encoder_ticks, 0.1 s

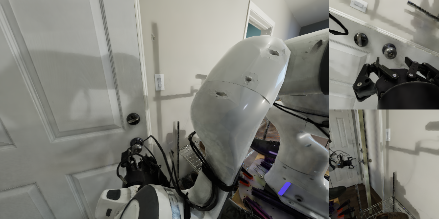R joints 70 45 5 -97 -91 85 33, 428 522 213, 95 -31 0, -11 -34 -93, 87. Camera 55 600 525, 79 -54 -27, -57 -82 -4
2842,2561,2110,940,1017,3018,2420,87

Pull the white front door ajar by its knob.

2865,2563,2122,942,1045,2981,2420,88
